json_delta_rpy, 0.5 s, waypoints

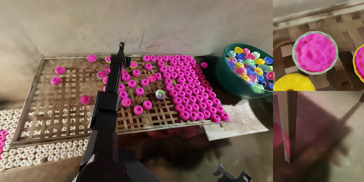R 515 -286 -17, 85 -12 -51, -4 -98 18, 99. L 652 585 82, 62 36 -70, 51 -86 1, 80. Base. Camera 196 217 681, 48 22 -85, 59 -79 13

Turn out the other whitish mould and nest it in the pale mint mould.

{"right": {"position": {"x": 0.0, "y": 0.3, "z": -0.1}, "rotation": {"roll": 0.0, "pitch": 0.0, "yaw": 0.1}}, "left": {"position": {"x": 34.4, "y": 26.7, "z": -32.4}, "rotation": {"roll": 0.7, "pitch": 0.3, "yaw": 0.2}}}
